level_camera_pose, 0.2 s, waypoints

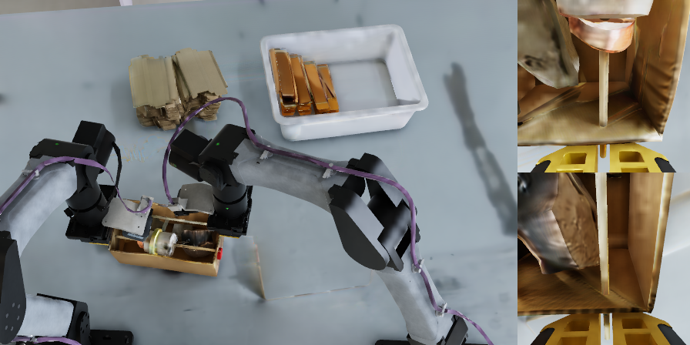R -49 986 490, -1 100 -1, 15 1 99, 3. L -274 977 473, 5 100 0, -13 0 -99, 3. Camera 1053, 0 85 52, 100 0 0
R488746373499600499515501599003 L431744368505600500487500401003

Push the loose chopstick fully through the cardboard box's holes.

R489746373500600499515501599002 L433744368508600499486500401000
